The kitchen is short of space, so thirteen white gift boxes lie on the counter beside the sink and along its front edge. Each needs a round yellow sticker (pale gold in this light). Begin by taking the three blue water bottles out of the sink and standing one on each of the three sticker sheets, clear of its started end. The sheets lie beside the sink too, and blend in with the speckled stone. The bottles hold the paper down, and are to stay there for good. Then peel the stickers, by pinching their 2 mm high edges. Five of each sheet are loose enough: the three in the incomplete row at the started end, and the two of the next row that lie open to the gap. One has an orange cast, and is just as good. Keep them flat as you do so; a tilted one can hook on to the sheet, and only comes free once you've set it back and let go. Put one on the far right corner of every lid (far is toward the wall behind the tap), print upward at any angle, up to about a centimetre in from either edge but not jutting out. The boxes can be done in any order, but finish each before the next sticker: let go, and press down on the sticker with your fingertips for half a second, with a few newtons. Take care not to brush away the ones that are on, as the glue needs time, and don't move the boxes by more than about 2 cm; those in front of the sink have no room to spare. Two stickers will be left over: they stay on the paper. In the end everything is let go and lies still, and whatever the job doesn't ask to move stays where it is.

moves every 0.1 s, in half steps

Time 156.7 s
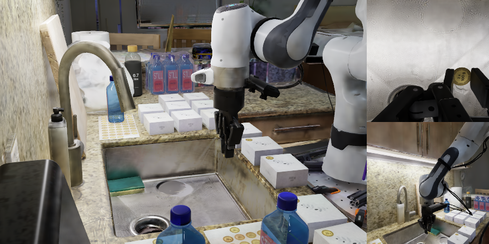C518 R527597480501600500525500403018e615462514

R500484667
R496484667
R494484667
R494486667
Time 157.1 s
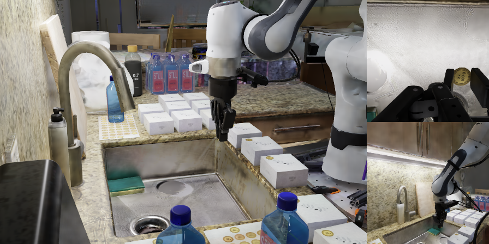C518 R526596502501600499524499403018e620462518

R492486667
R492486667
R490486669
R486486670
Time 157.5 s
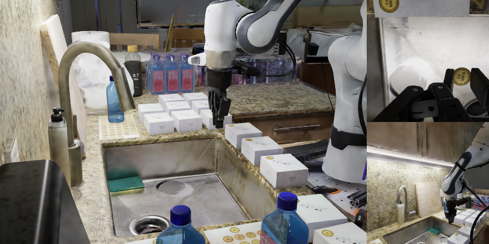C518 R525595530500600498525498403018e621462522

R480486672
R478488674
R477494679506496498490
R477496681506498496490
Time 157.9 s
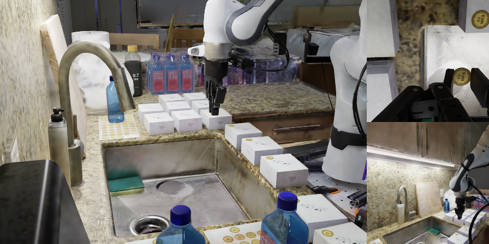C518 R524593555497600498525499403018e619463525

R475500681505498494490
R475502679503498494490
R475512659501498494490
R478522642501498492490
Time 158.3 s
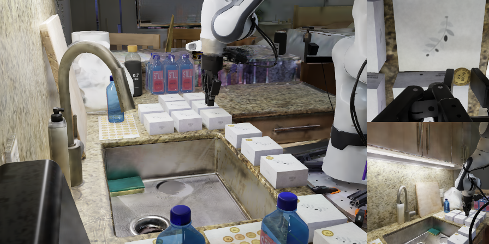C518 R522594579496600499525500403018e608464527

R480532598501498492490
R483540562501498492490
R485530531501498494490
R486516519
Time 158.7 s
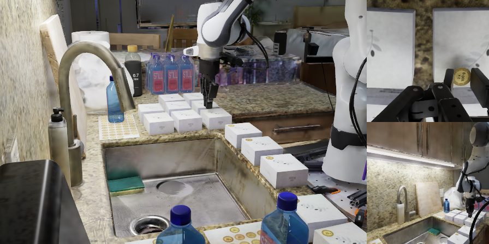C518 R522599588500600499526499403018e598466528

R485502515
R483494511
R483496509
R487504507
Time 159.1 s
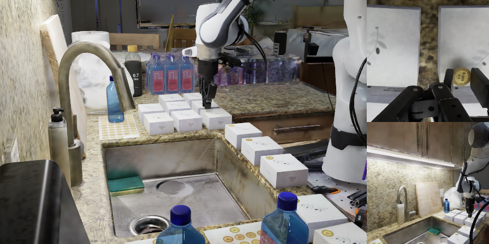C518 R520599589499600500526500403018e596467528

R492510505
R496514502
R496512502
R496510502
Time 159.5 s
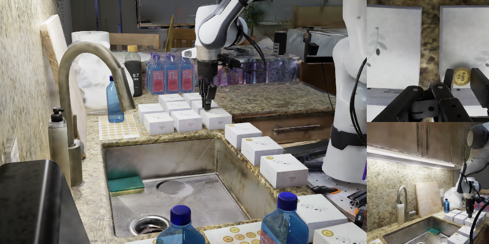C518 R520600589500600500526500403018e595467528

R494506502
R494504500
R494502500
R494502500
R496502500
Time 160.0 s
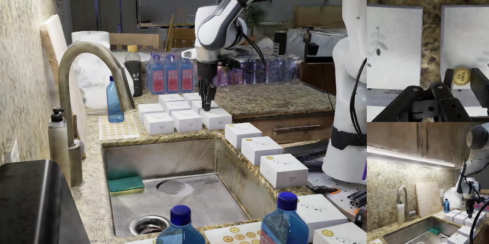C518 R520601589500600500526500403018e594467528

hold
hold
hold
hold
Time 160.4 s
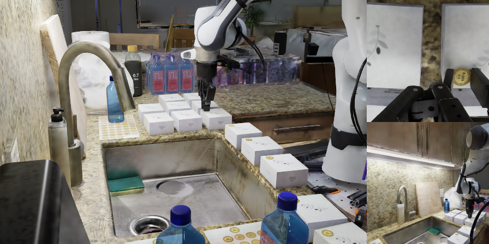C518 R520601589500600500526500404018e594468527

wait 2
R500502500
R500504500
R500504500
R502504500
R502504500
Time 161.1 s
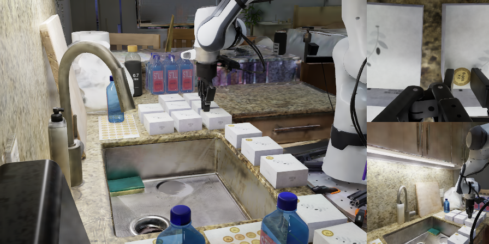C518 R520602589500600500526500403018e593468527

hold
R500502500500500500522
R500500500500500500522
R504488498500500500522
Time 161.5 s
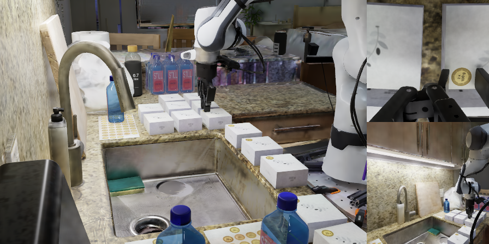C518 R520602589500600500526500404032e593468527

R506474496500500500513
R504470498
R504468498
R504472500500502498494
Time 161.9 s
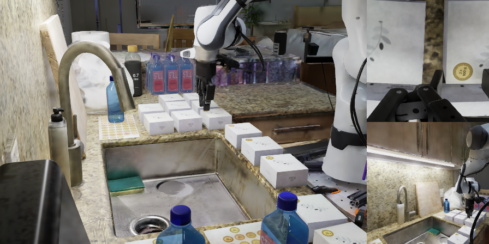C518 R518600590498600500526501404040e594468527

R506480501500502496494
R508490501500502496465
R508496501498502496470
R510502501498502494471
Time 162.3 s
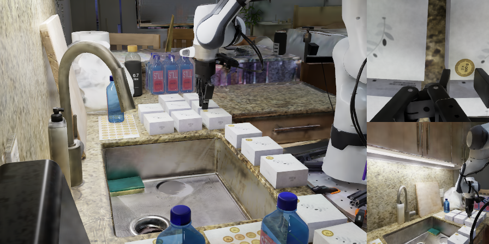C518 R518600590498600501526501404020e594468527

R508508501498502494480
R510512499498502496490
R512514497
R512516497
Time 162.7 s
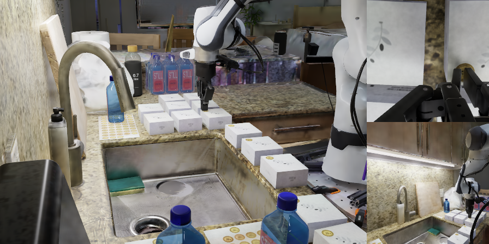C518 R518601590499600500526500403005e593468527

R510512497
R510512497
R510512497
R510512497
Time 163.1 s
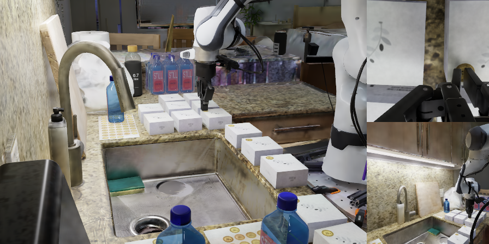C518 R518601590499600500526500403005e593468527

R510512497
R510510497
R510510497
R510510497
R510510497
R510510497
R510510497
R510510497
R510510497
R510510497
R510510497
R510510497
R511492493
R513472491
R514454455
R517436416
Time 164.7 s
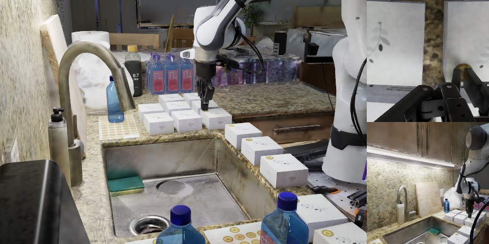C518 R519601588500600500526500403005e594467527

R517436366
R516442330
R521454312
R526464309
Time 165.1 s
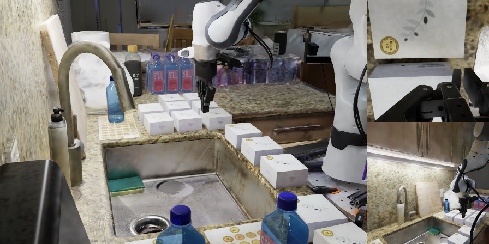C518 R518597566500600500526500404005e605464525

R529468315500502500514
R527470321502502502505
R526472325502502502507
R524474329
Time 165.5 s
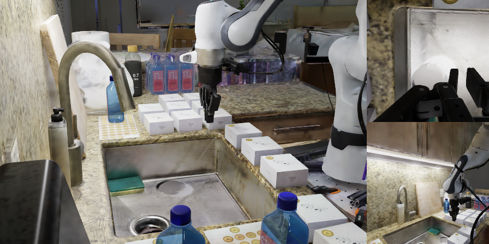C518 R520596537501600499527498404012e614463522

R522474332502502502509
R520476334502502502505
R518476334502502502509
R516478332502504502505
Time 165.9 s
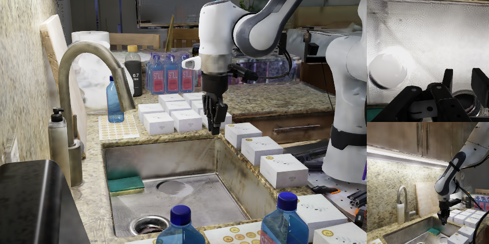C518 R521596511501600500528499404022e617462519

R516478332500504502509
R514478332500506502505
R510480333500506502509
R502480331500506502505
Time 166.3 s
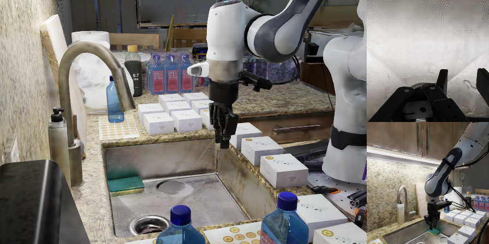C518 R525595485500600499528499404032e617462515

R496484330502506500509
R492486328502506500505
R492490326
R492492326
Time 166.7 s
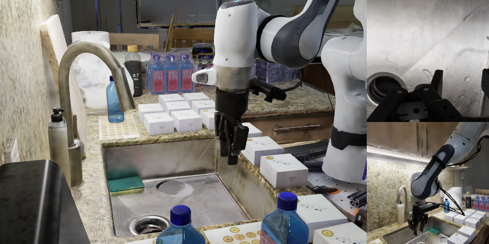C518 R526594458499600499528499404039e611463509

R492492326502504498500
R492492326504504496500
R491510340504504496500
R490530352506506496500
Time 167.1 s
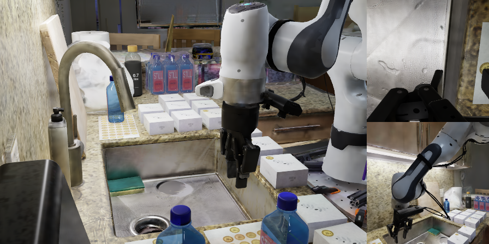C518 R527595433499600497528497404039e602466500

R487562395506506498500
R482588431508504499500
R477582468506504501500
R475566486506502503500
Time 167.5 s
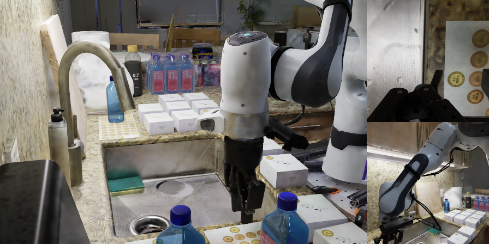C518 R528609422503600498527497404039e592472491

R475532494504502506500
R476502496505502508500
R476484498505502508500
R478478500505502508500
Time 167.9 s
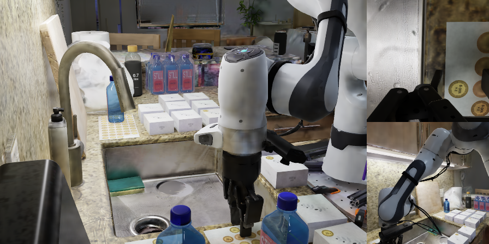C518 R528613421503600498527497404039e588474489

R478482500505502508500
R480490504505502508500
R486494503504502506500
R488500505504502504500
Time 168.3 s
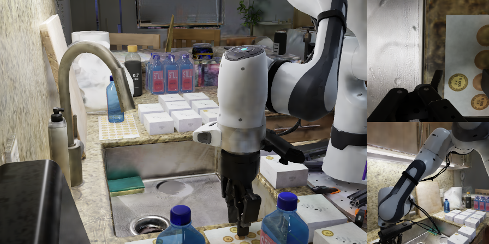C518 R527613421502600498526498403039e588474489

R490500503
R488500503
R488498501
R488496501
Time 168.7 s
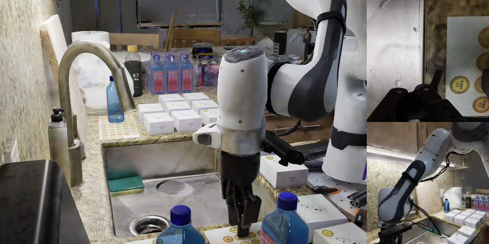C518 R527613421502600499526498403039e588474488

R488496501
R488496501
R488496501
R488496501
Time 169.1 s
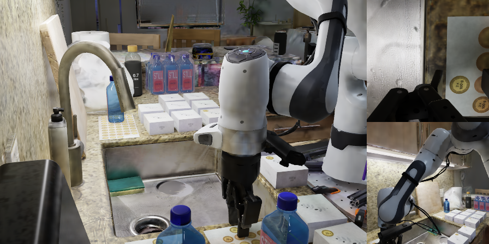C518 R527613421501600499526499403039e588474488

R488496501
R488496501
R488496501
R488496501
R488496501
R488496501
R488496501
R488484501
R488474501
R488476501
R490480501
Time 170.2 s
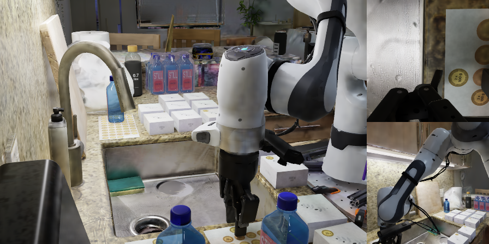C518 R525613420500600499526499403039e588474488

R498486504
R502488506
R505490508
R505490508
R505494508
